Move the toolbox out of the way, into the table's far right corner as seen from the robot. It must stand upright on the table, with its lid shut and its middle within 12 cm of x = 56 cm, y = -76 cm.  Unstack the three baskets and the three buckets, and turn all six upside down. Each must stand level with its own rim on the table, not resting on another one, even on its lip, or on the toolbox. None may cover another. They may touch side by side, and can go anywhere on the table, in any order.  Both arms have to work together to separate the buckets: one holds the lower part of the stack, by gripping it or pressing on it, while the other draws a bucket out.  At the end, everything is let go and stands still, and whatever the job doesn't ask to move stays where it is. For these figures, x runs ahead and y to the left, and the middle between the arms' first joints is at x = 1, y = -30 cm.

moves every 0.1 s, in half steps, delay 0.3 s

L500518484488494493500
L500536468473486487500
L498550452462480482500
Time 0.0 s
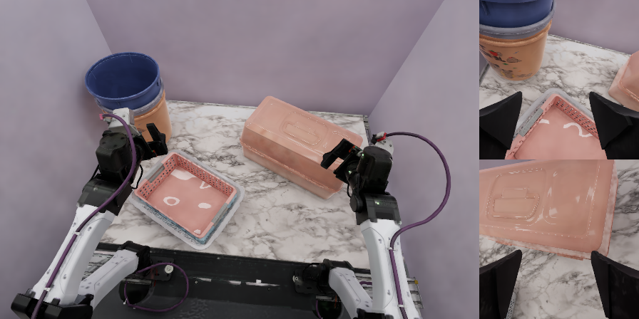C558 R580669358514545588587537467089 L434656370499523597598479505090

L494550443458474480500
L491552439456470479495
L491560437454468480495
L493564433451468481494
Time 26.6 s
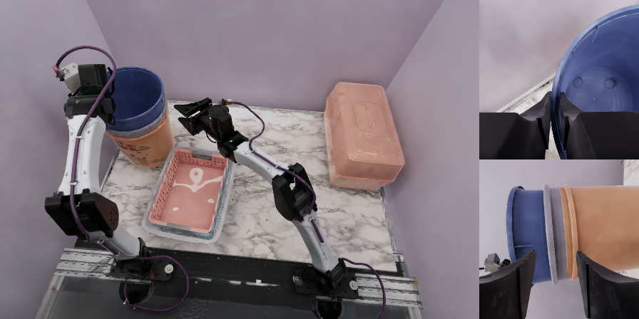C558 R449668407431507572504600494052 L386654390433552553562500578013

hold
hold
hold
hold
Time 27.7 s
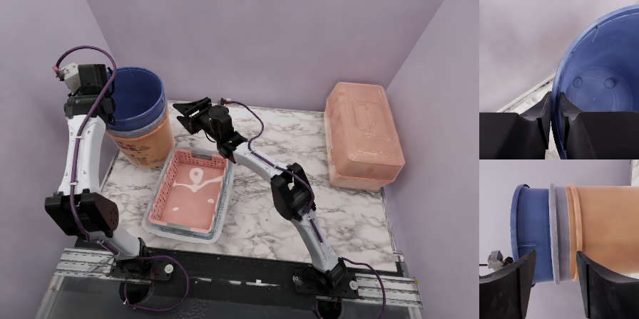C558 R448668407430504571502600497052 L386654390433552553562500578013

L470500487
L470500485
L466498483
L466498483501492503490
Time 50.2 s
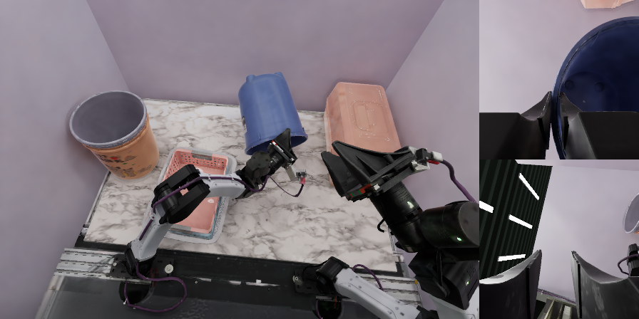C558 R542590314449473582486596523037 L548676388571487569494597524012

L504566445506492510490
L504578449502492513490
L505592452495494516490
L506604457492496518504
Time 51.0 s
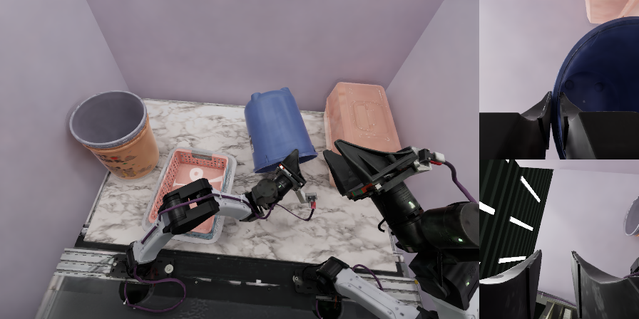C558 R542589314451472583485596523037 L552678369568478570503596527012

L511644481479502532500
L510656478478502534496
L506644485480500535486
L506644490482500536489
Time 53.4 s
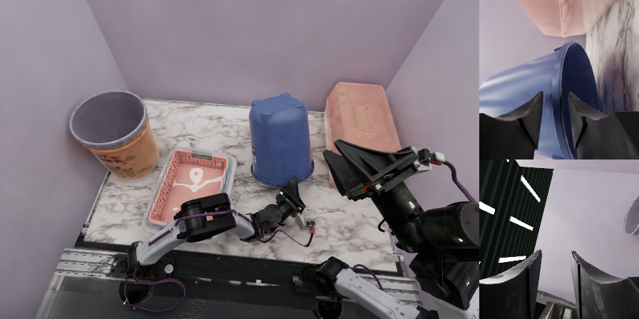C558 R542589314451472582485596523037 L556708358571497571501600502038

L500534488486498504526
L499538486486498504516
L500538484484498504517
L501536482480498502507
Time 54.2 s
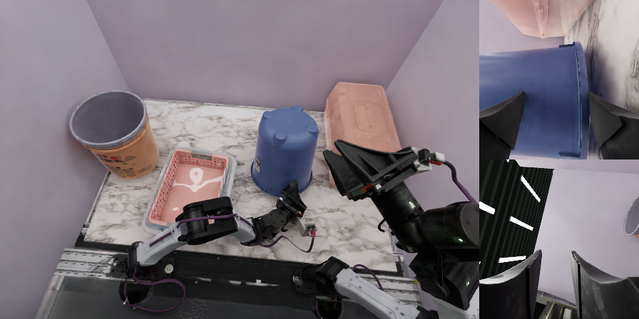C558 R542589314451472582485596523037 L557718354571508570504599485084

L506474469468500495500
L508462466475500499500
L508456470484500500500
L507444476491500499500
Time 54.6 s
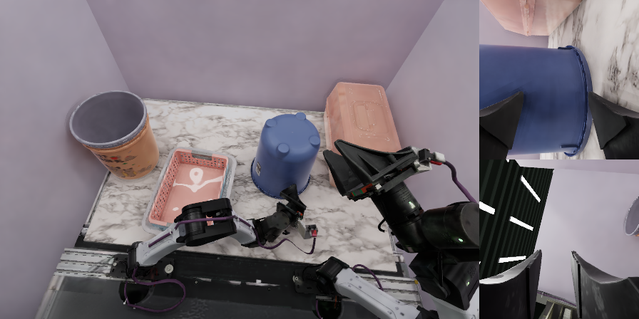C558 R542589314451472582485596523037 L557721351570516569509595469088

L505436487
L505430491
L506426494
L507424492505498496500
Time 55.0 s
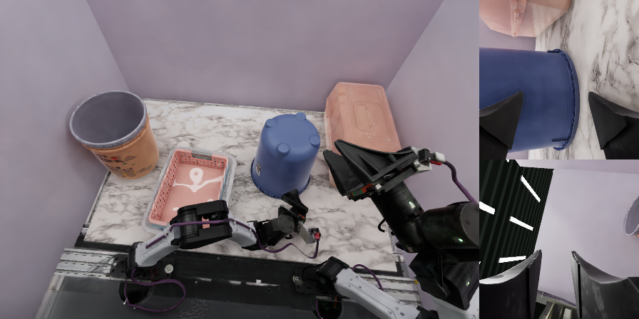C558 R542589314451472582485596523037 L558721346571523567507592461088

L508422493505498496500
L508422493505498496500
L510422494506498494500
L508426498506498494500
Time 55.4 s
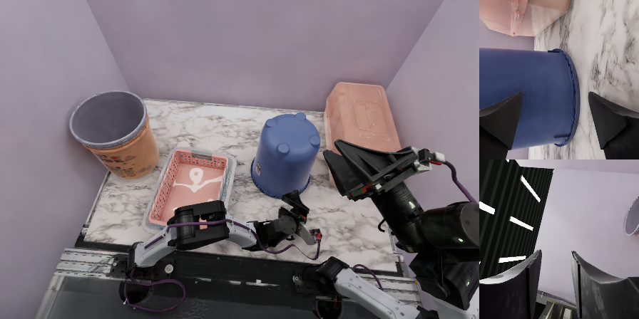C558 R542589314451472582485596523037 L558720344570524567506591460088

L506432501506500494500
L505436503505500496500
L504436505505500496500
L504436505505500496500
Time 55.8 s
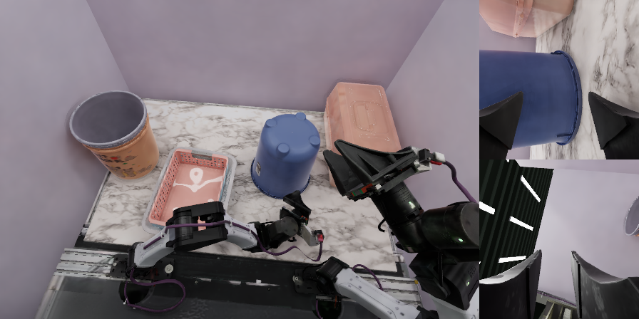C558 R542589314451472582485596523037 L558718343570524567506591460088

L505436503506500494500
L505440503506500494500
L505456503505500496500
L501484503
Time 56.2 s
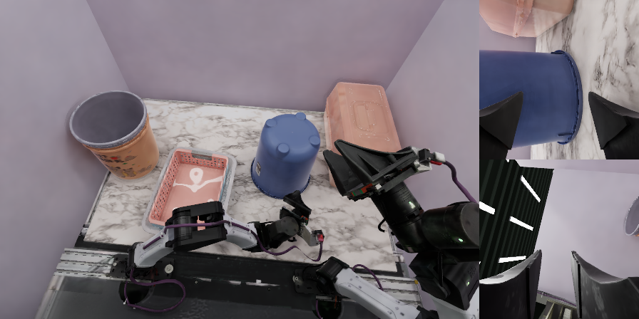C558 R542589314451472582485596523037 L558716343570524567506591460088

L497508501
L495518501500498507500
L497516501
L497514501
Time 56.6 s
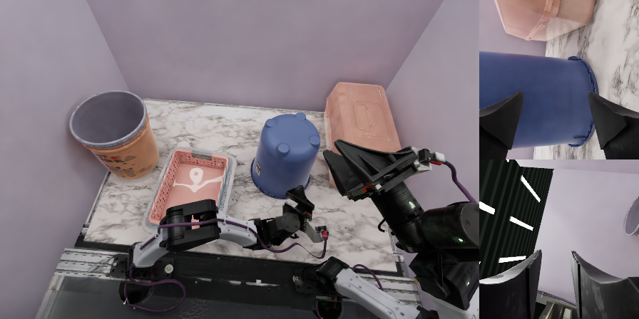C558 R542589314451472582485596523037 L559708344571520567510592462088

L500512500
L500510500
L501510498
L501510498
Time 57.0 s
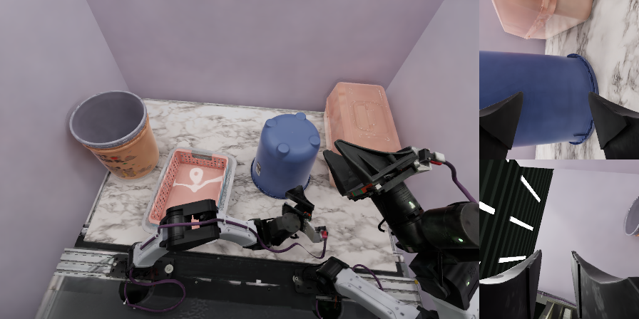C558 R542589314451472582485596523037 L559708344570521568509592462088

L501510498
L501510498
L524508514502502517472
L547506530504502533472
L561506542506504545460
L556514547507506552469
L533534554505506559460
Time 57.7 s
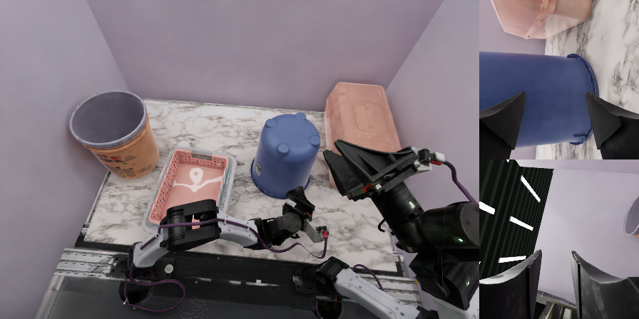C558 R542589314451472582485596523037 L562708345570522568506593463062

L518548557504504558466
L500554556502504552473
L491550551502506545488
L479544548499506534500
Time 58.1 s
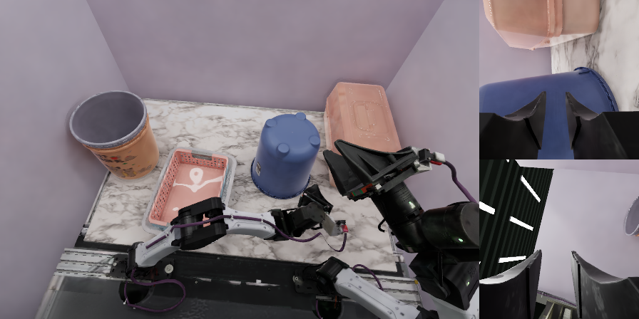C558 R542589314451472582485596523037 L573704351566531568489594467012

L474536549498504524500
L461528556498500515500
L451522564499496509500
L440520572499492506500
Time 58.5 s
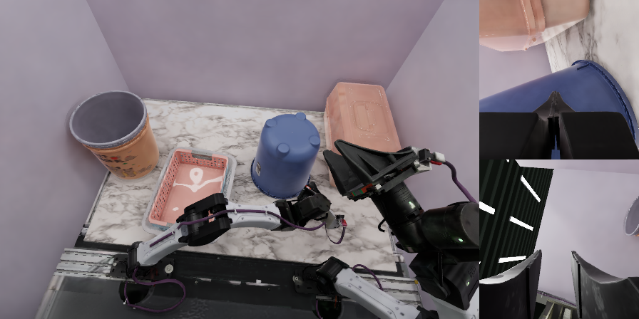C558 R542589314451472582485596523037 L571709358561541568474591469000

L434508577498490503500
L449490563499492497500
L447474567501490494500
L445464567502490492500
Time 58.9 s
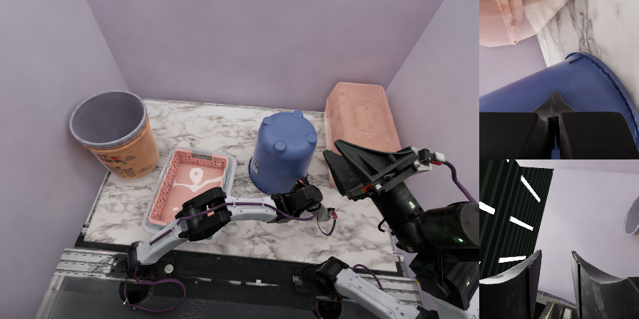C558 R542589314451472582485596523037 L565716367556546569469589467000

L457458549502494492500
L451454560503492490500
L445452567503488490500
L454454554503492490500
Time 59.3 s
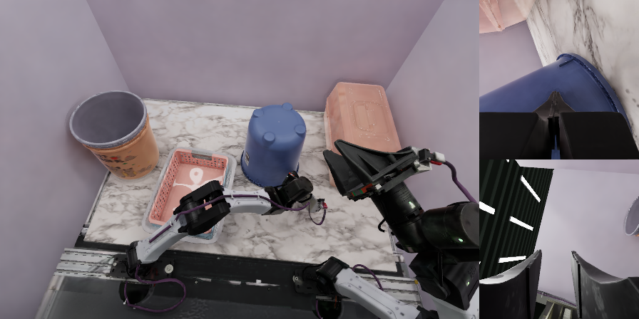C558 R542589314451472582485596523037 L558718375551547571469588464000

L447456564503490490500
L440456567505488491500
L454456552505492491500
L447456559504490493500
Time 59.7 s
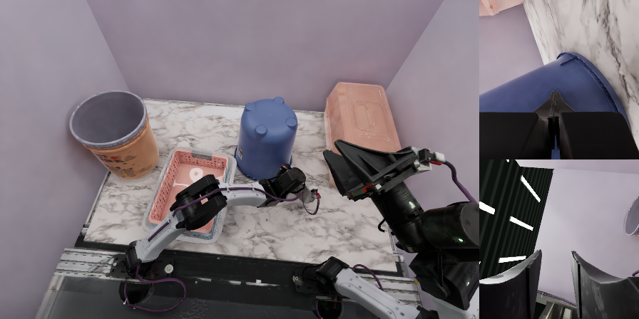C558 R542589314451472582485596523037 L552718383548547574471588463000

L441456565504488493500
L452456551504492493500
L444456560505490491500
L438456566505488491500
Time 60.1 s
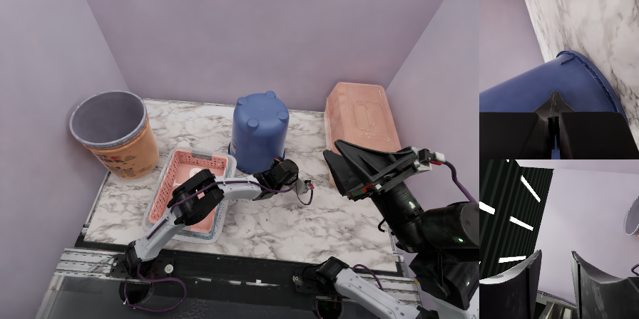C558 R542589314451472582485596523037 L545718391544547577473588461000

L452456551505492491500
L446458557504490493500
L442458561504490493500
L443458562504490493500
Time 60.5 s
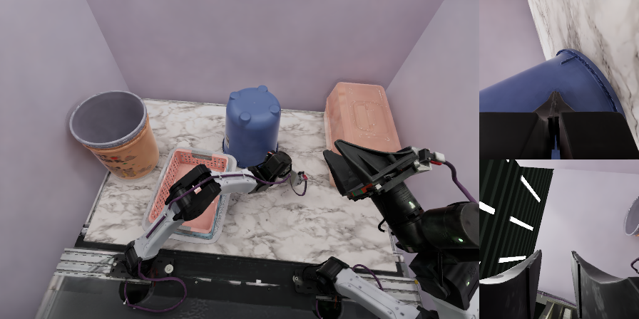C558 R542589314451472582485596523037 L539718398540547579475588460000

L441456565505490491500
L445456563505490491500
L451456560505490491500
L455454557505492491500
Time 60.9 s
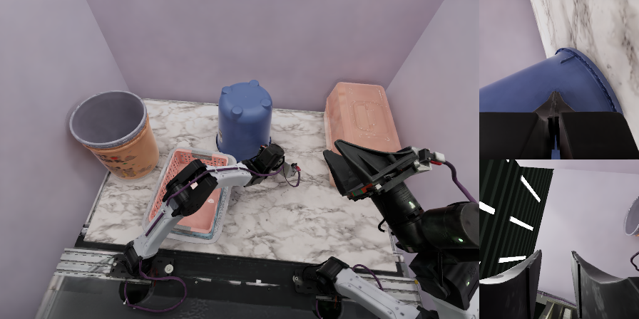C558 R542589314451472582485596523037 L531718407535547581477588458000

L458456557505492491500
L455464557503492495500
L454472554504492498500
L464478542502494497500
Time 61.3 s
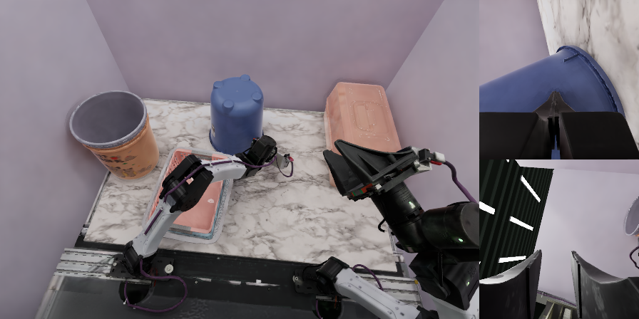C558 R542589314451472582485596523037 L524716415532546583481589458000

L475490527
L487496514
L499490502
L506486494
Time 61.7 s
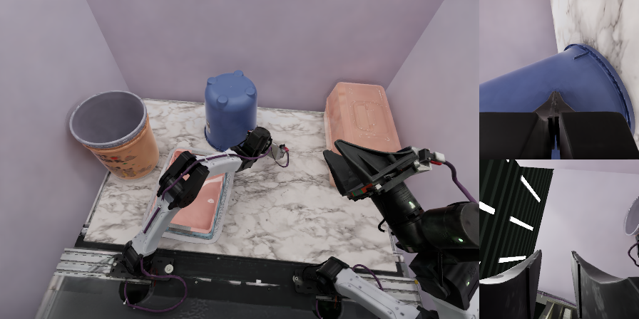C558 R542589314451472582485596523037 L519712421529544585485590459000

L509482489
L510478487
L507474488
L511468485
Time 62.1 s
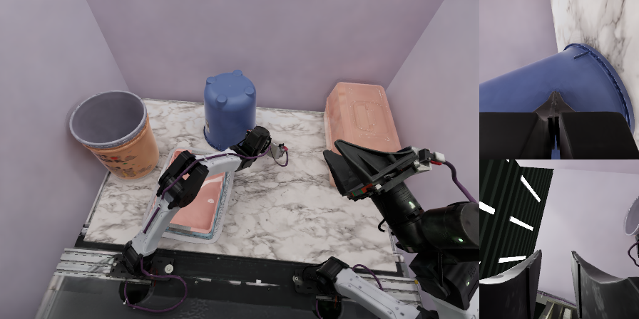C558 R542589314451472582485596523037 L519712421529544585484590459000

L513462486502498497500
L511458488503496495500
L508456491502496492500
L503460495502496492500
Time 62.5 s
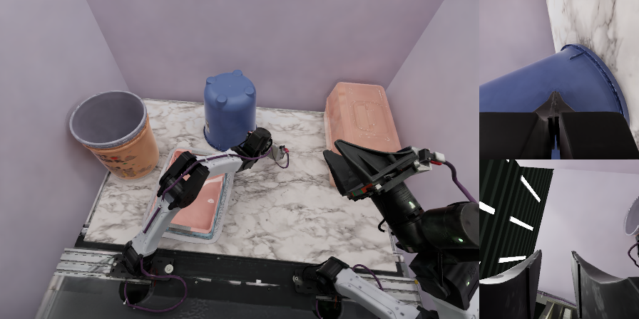C558 R542589314451472582485596523037 L520713419528546584482589458000

L498466499502496492500
L497464501502496492500
L497462501502498492500
L499462502502498492500
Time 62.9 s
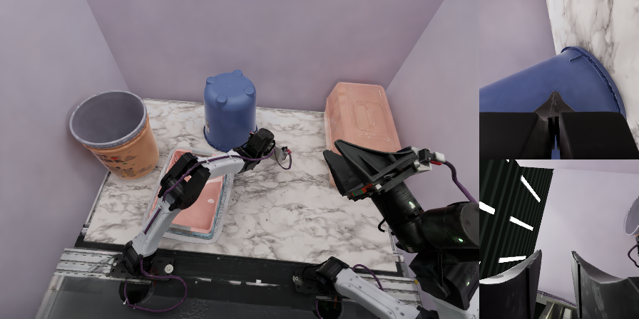C558 R542589314451472582485596523037 L522713418528546584482589458000

L500464500504498493500
L499464502504498493500
L499468502503500495500
L500478500
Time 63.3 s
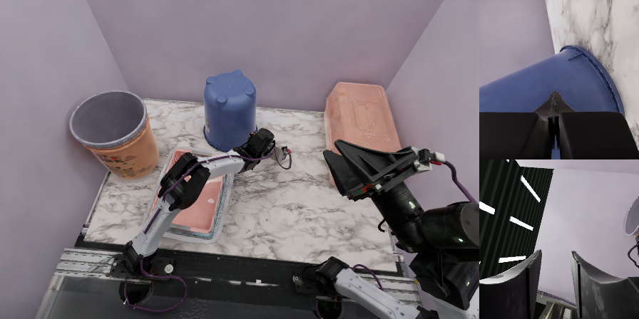C558 R542589314451472582485596523037 L521712418527546584483589457000

L500492500
L500508500
L500514500
L500514500
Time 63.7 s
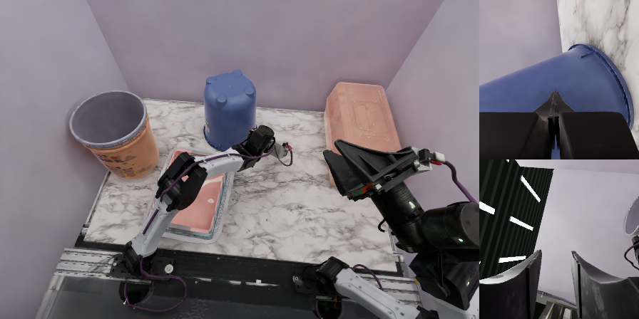C558 R542589314451472582485596523037 L522706418529543586486590459000

L501512498
L503512499
L503512499
L502512501
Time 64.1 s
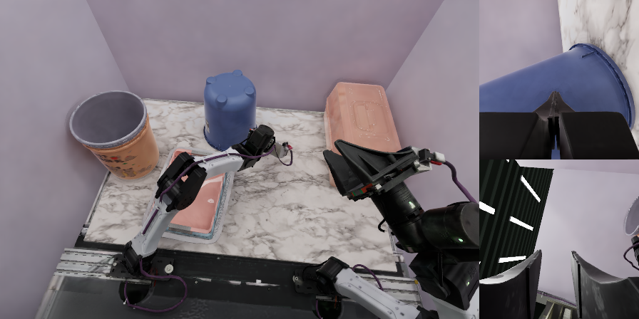C558 R542589314451472582485596523037 L521706418528544585486590459000

L500510500
L500510500
L503484488499492497514
L505456475497486494506
L503448474498484492500
L498424471498478487500
L485408470497472485500
L476396474498468483500
L462382473502466480506
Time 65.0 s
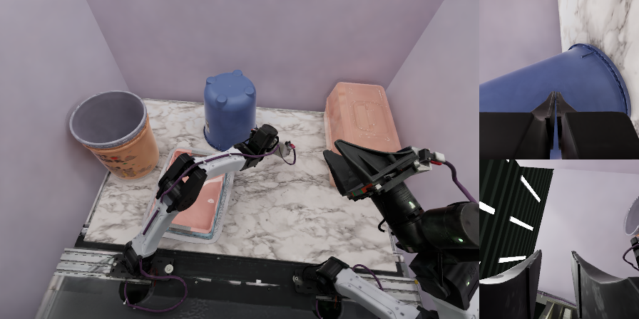C558 R542589314451472582485596523037 L524704415526545585489589456003

L453382470502464480506
L445388468499464481505
L455416474501470487500
L449422473502470485500
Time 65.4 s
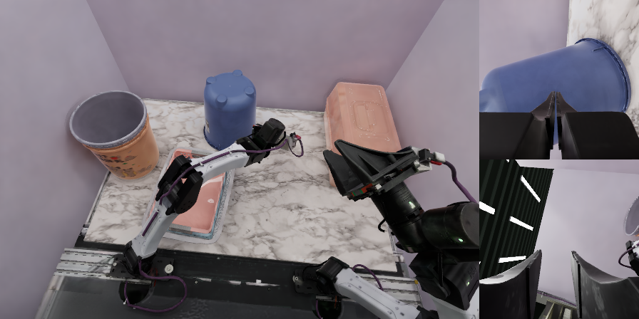C558 R542589314451472582485596523037 L522691412519544588502589455006

L443424471502470485500
L437416468501466482500
L450420475505472484500
L440414476508472482505
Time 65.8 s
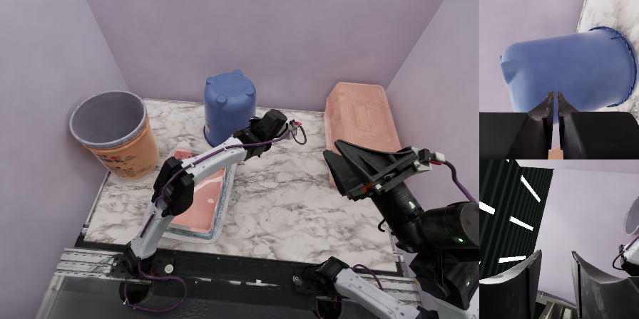C558 R542589314451472582485596523037 L518681410512543589513589455006

L431418476508470482505
L424420476507468481500
L414420480509464477500
L406420482511462474500
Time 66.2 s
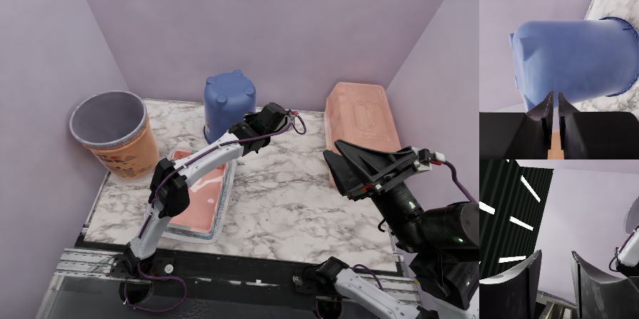C558 R542589314451472582485596523037 L511670407504542591527587459010

L406428487510462476500
L396434493511460474506
L392440495511460474506
L404452495510464478500
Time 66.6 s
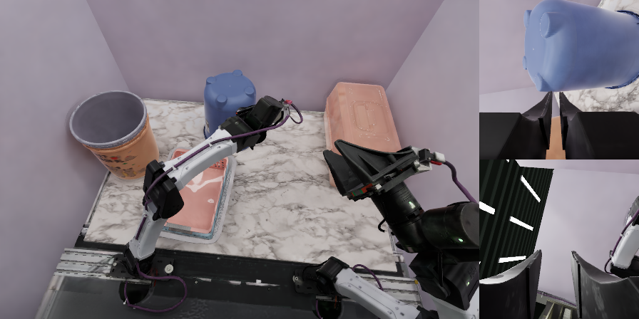C558 R542589314451472582485596523037 L503661405497539592541584465011

L399458495511464477500
L396466495511462477500
L408478495509466480500
R481512521498498499500 L408484495508466482506
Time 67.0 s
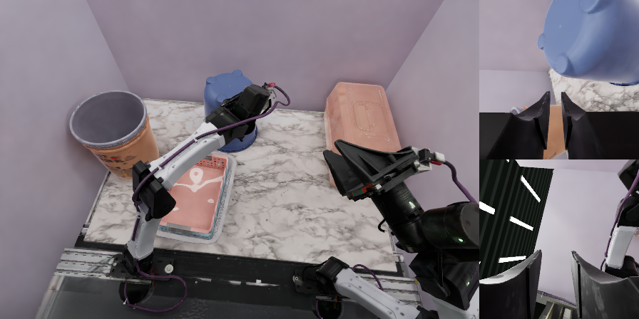C558 R542589314451472582485596523037 L491653406488536593556579477016

R462522541496496495500 L412492493507468481506
R443534562494494494500 L410496492507468481505
R444532560493492496500 L426496492505474487500
R434538561491490495500 L425494489506472485500
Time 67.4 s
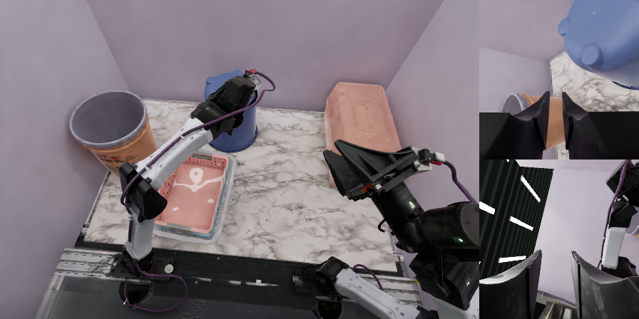C558 R542589315451472582485596524037 L480649406479534592568573488021

R436534558493490496500 L423496485506472485500
R436532555496490500500 L415500483506468482500
R447526543497492501500 L424502484504472489500
R443530543497490501500 L424498479505472487506
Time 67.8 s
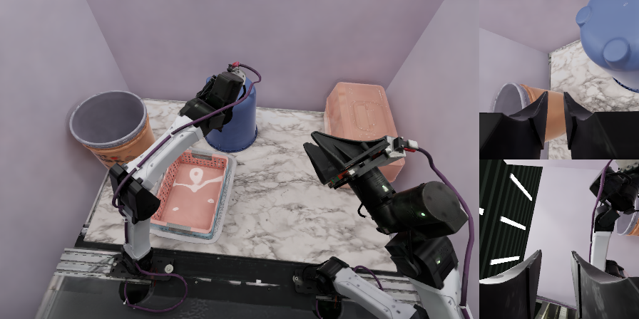C558 R535595323448478583490598519037 L472648406474534590574567497022

R440530544497490501500 L426502476505472487506
R434532550497490501500 L417504472505468484500
R446526541497492501500 L428504477504472489500
R444532541496492500500 L426504473504470489500
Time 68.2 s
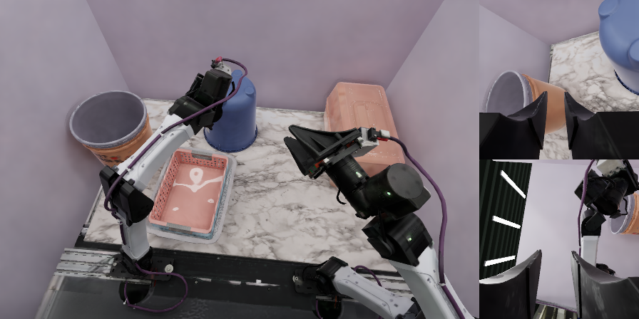C558 R526600331445482581492598516037 L462647405467534588580559507027

R442534540497492501500 L427506467503470488500
R436534542499492502500 L420508463504466486500
R448526534499494502500 L429508468503470490500
R445530540497494501500 L428508465503470490506
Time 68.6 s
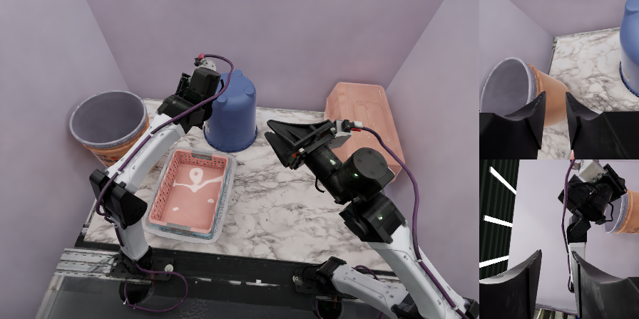C558 R517607339442488580495599511037 L454647402460535585584552518027

R445532540497494501500 L428508461503470490506
R437534544499494502500 L421508457503466488505
R448532537 L430508462501470491500
R447536536497494501500 L429506459502470492500
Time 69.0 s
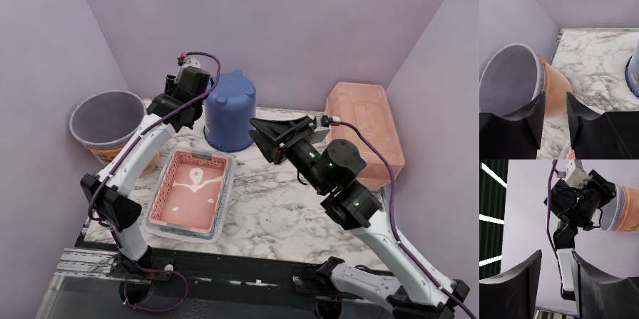C558 R508612345439490579496600509037 L445646399454536581585544529033

R446534538499494502500 L430508457502468492500
R436536542499494502500 L422508450503466490500
R448530534499494502500 L433508456501470494500
R448530534499494502505 L432510454501470494506
